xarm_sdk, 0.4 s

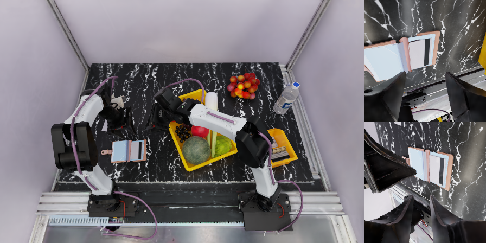R 273 163 147, 23 65 -72, 1 -75 -66, 23. L 277 266 94, 6 -36 -93, 8 -93 36, 59. Camera -172 14 963, 50 1 -86, 0 -100 -1
right.set_servo_cartesian([273.2, 163.0, 147.1, -137.5, -10.4, -8.6])
right.set_gripper_position(224)
left.set_servo_cartesian([276.8, 266.0, 94.5, 158.7, -1.6, 5.8])
left.set_gripper_position(573)

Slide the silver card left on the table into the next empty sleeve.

right.set_servo_cartesian([273.1, 164.0, 149.0, -137.3, -10.9, -8.7])
right.set_gripper_position(233)
left.set_servo_cartesian([317.3, 331.4, 76.6, 169.8, -7.0, 0.9])
left.set_gripper_position(621)
